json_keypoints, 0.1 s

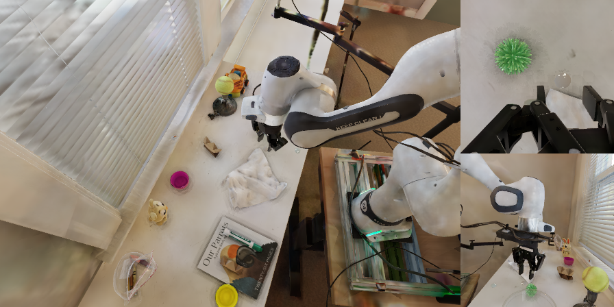R 397 -163 42, -1 1 -100, -70 71 1, 46. Camera 486 267 799, 3 -45 -89, -100 -8 1
{"arm": {"points": [398.1, -163.3, 161.6, 420.7, -186.1, 41.3, 374.3, -139.0, 41.8]}}

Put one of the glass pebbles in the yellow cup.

{"arm": {"points": [392.5, -165.0, 146.6, 411.7, -185.8, 26.5, 371.9, -144.1, 26.7]}}
